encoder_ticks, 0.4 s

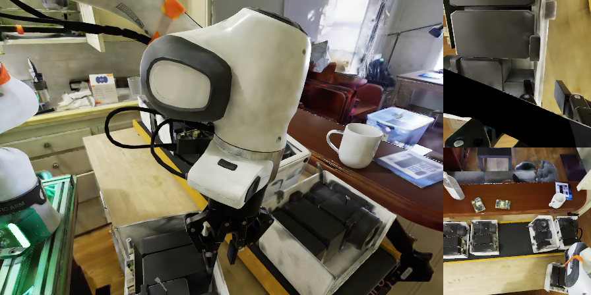R joints -30 11 -10 -116 -4 121 54, 411 -374 154, -14 1 -99, 99 -6 -14, 31. Camera 313 -607 496, 32 81 -49, 94 -35 3
1701,2168,1930,724,2003,3427,2667,31

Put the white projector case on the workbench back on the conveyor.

1697,2184,1934,708,2005,3459,2664,31
